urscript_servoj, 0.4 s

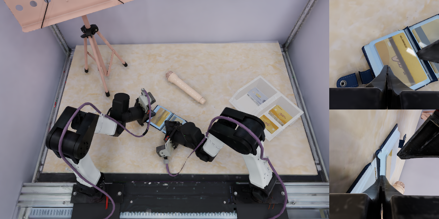R joints 53 120 34 62 -4 -93, 295 42 14, 50 77 -40, 22 33 92, 0. L joints -19 100 33 36 35 19, 338 101 33, 48 -76 -44, -85 -53 1, 0. Camera -158 15 962, 48 3 -87, 1 -100 -3
servoj([0.9183, 2.0873, 0.5891, 1.0905, -0.0621, -1.6180]) # right
rq_move(255) # right
servoj([-0.3324, 1.7393, 0.5679, 0.6226, 0.6069, 0.3327]) # left
rq_move(255) # left

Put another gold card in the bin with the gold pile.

servoj([0.9183, 2.0669, 0.5796, 1.0882, -0.0621, -1.6171]) # right
rq_move(212) # right
servoj([-0.3340, 1.7610, 0.5643, 0.6505, 0.6129, 0.3324]) # left
